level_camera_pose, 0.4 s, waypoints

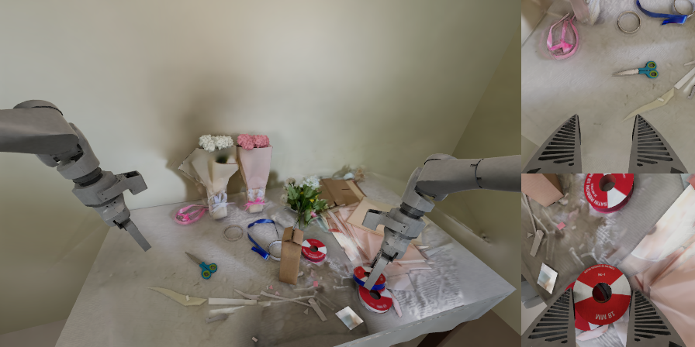R 348 634 403, -28 94 -18, 57 32 76, 96. L -378 503 451, 12 99 12, 73 0 -69, 94. Base. Camera 667, 0 52 85, 100 1 0
R587658351472594482557532576096 L406626363512599512573500431094 B500500500

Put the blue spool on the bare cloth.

R587658351472594482557532576087 L406626363512599512573500431096
